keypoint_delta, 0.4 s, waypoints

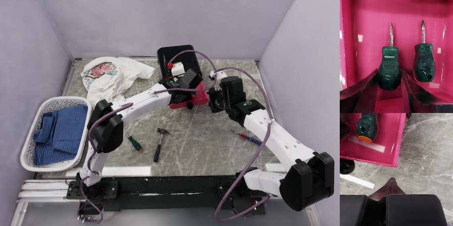R 190 686 451, -28 66 70, 93 0 37, 0. L 64 706 506, 3 70 72, 96 -21 17, 35. Camera 860, 2 86 50, 100 -2 0

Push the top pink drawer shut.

R500500500 L498495500513496502492503498
